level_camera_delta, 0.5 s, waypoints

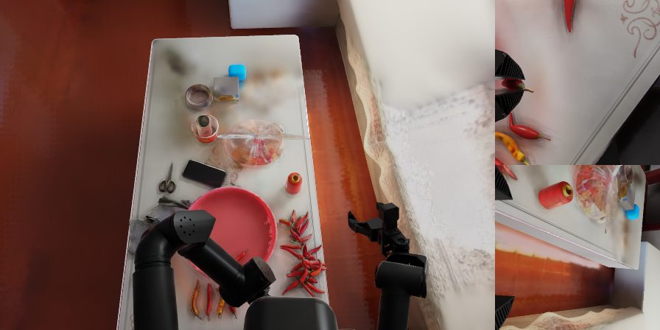R 373 1227 424, -25 57 79, 96 1 30, 94. L 12 1343 158, 1 100 1, -81 1 -58, 9. Camera 1440, -1 90 43, 100 1 0

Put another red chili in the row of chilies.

L516545459499555501493
